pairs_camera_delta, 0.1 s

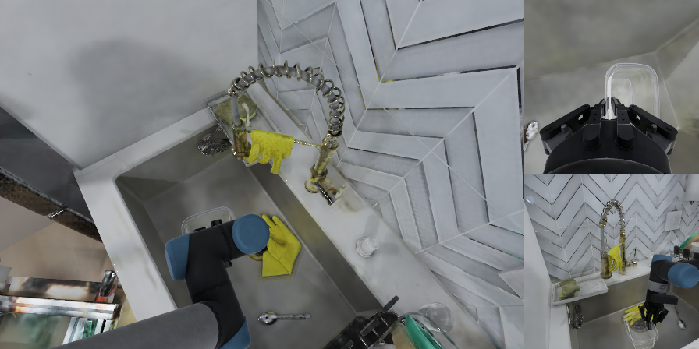R -133 202 801, -39 31 87, -27 -94 21, 9. Camera 727, 0 -45 -89

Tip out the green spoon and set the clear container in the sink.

position x=-2 y=-13 z=+69 rotation rx=+2.3 ry=-4.9 rz=-15.0 grip=-9
